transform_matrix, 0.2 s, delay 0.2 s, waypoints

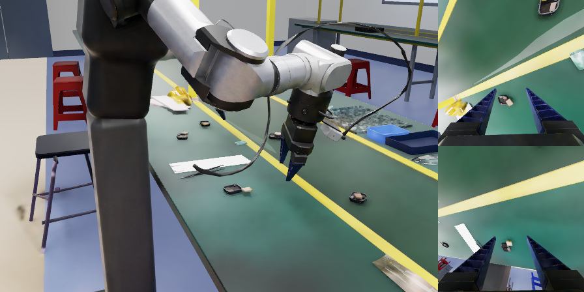R 319 -263 77, -3 28 -96, -24 -94 -26, 70. L 371 296 76, 39 26 -88, -38 -83 -42, 69. Camera -184 -1137 501, 33 88 -34, 94 -35 0
right matrix: 0.971 -0.236 -0.025 0.319 -0.220 -0.936 0.275 -0.263 -0.088 -0.262 -0.961 0.077; gripper: 0.070
left matrix: 0.839 -0.380 0.389 0.371 -0.497 -0.826 0.265 0.296 0.221 -0.416 -0.882 0.076; gripper: 0.069

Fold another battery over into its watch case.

right matrix: 0.994 -0.045 -0.103 0.280 0.006 -0.894 0.449 -0.243 -0.112 -0.446 -0.888 0.073
left matrix: 0.846 -0.346 0.405 0.338 -0.491 -0.803 0.339 0.327 0.208 -0.486 -0.849 0.071; gripper: 0.070
